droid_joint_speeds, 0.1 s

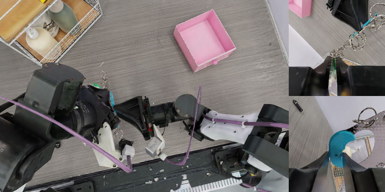R joints 47 102 28 73 -43 -70, 221 65 159, 0 100 0, 35 0 94, 28. L joints -40 82 93 -73 18 102, 244 77 289, 15 -52 -84, -51 69 -51, 4. Camera 141 5 764, 18 -4 -98, -22 -98 0

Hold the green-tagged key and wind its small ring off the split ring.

[0.00, 0.01, 0.01, -0.02, 0.00, -0.01, 1.00, 0.00, -0.03, -0.02, 0.03, 0.00, 0.01, 1.00]
